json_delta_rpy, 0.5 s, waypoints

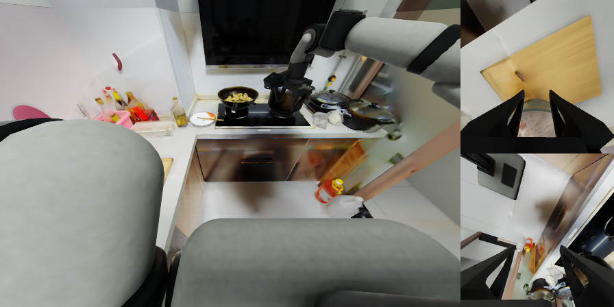R 546 -151 342, 1 1 -100, 92 40 1, 81. L 397 481 125, -4 -12 -99, -92 40 -1, 44. Base. Camera 64 61 559, 70 0 -71, 0 -100 0

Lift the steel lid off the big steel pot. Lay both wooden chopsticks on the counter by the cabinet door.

{"right": {"position": {"x": 2.0, "y": -1.0, "z": 7.3}, "rotation": {"roll": -0.8, "pitch": 1.1, "yaw": 0.3}, "grip": 0.86}, "left": {"position": {"x": 0.9, "y": 3.4, "z": -4.1}, "rotation": {"roll": -0.6, "pitch": 0.5, "yaw": -1.1}, "grip": 0.43}}
